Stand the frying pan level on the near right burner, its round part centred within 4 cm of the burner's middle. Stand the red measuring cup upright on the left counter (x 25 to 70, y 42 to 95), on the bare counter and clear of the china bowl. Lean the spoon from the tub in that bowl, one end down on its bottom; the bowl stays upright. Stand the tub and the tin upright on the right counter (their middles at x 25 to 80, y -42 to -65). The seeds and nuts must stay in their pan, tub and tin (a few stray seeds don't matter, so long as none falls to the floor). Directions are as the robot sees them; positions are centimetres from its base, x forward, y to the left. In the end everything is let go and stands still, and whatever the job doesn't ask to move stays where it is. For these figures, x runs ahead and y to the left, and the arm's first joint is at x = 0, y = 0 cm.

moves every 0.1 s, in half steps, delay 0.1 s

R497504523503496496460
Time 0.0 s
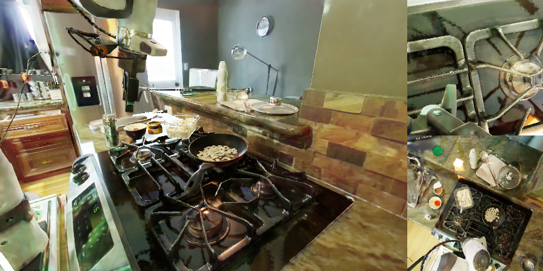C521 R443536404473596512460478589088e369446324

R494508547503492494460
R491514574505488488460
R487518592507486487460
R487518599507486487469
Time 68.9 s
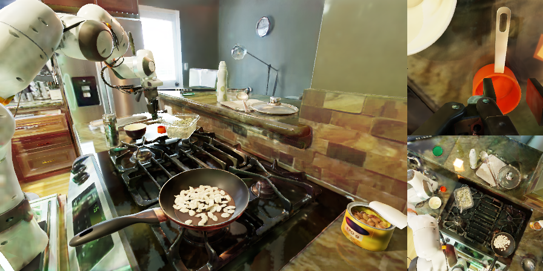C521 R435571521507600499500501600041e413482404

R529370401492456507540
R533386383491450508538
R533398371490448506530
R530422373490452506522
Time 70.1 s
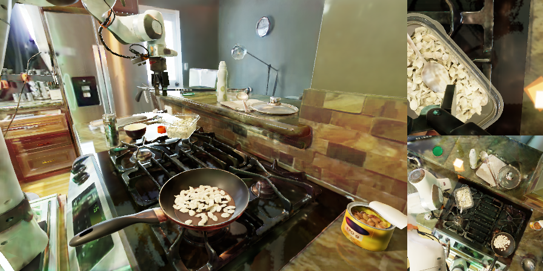C521 R454541483504599491441510581088e413457377

R522498400499470503500
R517500417501478502500
R518498419501478502500
R517500424502478499500
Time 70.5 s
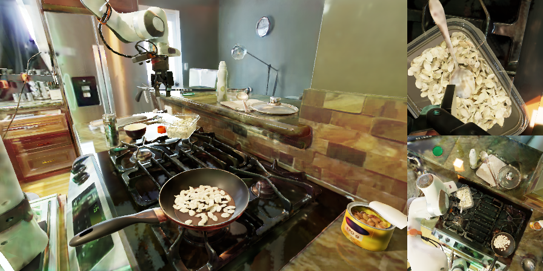C521 R458541472503599488431511571088e411453371

R516500427502480499500
R516502434502482499500
R511502441503486501500
R506502458504490500500
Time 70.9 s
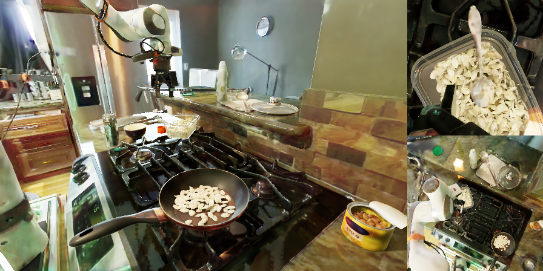C521 R461541464503599486423511563088e409451367

R503502464504492500500
R503502469506494499500
R503502469506494499500
R505502468506496499500
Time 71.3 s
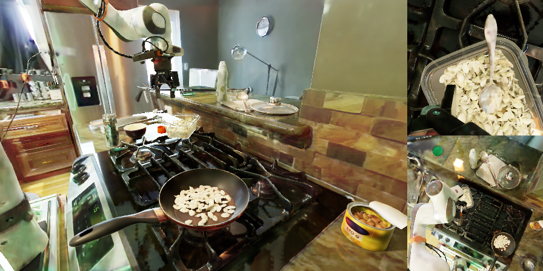C521 R463541461504599486420511559088e408450365

R505502468504496500500
R506500469504496500500
R503502473504496500500
R500502479
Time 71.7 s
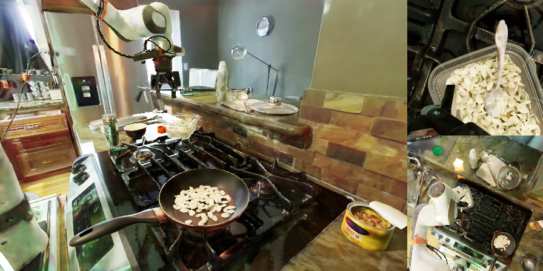C521 R464541458504599486418511557088e407449364

R497502483
R497502486505500497500
R497502486505502497500
R497502486505502497500
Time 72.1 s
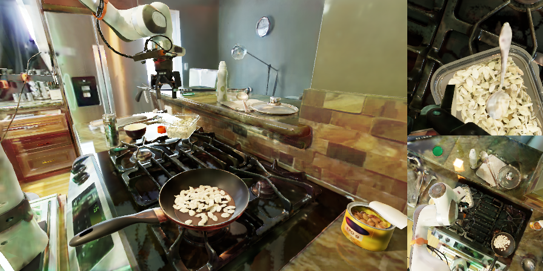C521 R464541457504599486418511556088e406449363

R495502487
R496502489
R497502495
R499502498
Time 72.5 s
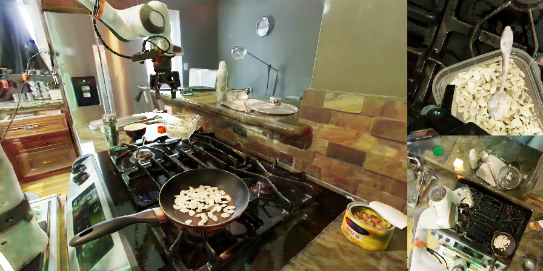C521 R464541455505599488418511557088e405448361

hold
R502502503
R502500503
R502500503
R502500503
R502500503
R502500503
R502500503
R500500504
R500500504
R500500504
R502500503
R502500503
R502500503
R501502502
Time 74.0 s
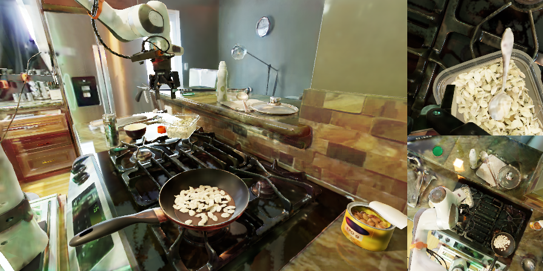C521 R464541455505599488418511557088e404448361

hold
hold
hold
hold
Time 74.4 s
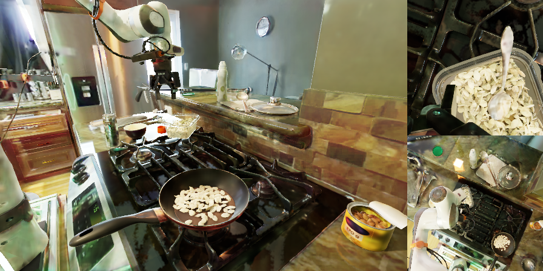C521 R464541456505599488418511557088e405448361

hold
R491516491496496493460
R482534485492492486460
R473560476487486477460
R465578469485482469460
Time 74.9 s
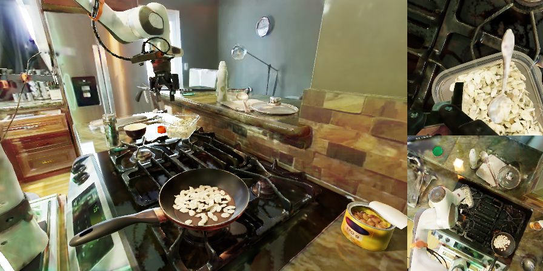C521 R463544455508599485416514553067e404448362

R468566472489486472467
R476556474493492476476
R488546475497494479485
R500540475499498482494
